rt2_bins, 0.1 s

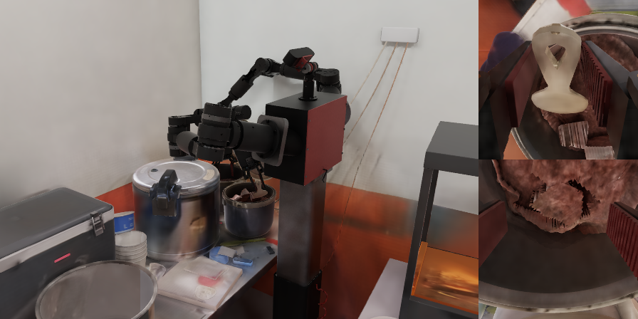R 522 -276 184, -14 3 -99, -49 -87 5, 70. L 211 -119 262, -29 -20 -94, 63 69 -34, 33. Camera -763 1386 1045, 55 -76 -34, -81 -59 0

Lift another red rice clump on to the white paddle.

0 128 129 127 128 128 125 43 128 129 129 128 128 128 255
